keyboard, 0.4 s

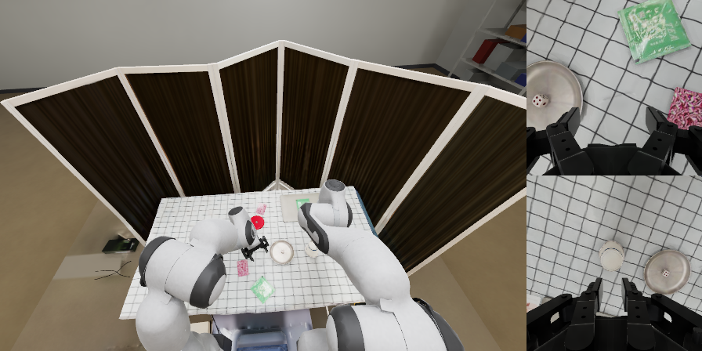R 236 902 479, 0 100 0, -93 0 -36, 22. L -56 1082 436, 28 93 -23, -88 15 -46, 72. Camera 1158, -2 73 68, 100 3 0

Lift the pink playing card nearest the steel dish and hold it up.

L> a45 f10 s11 i7 e7 j7
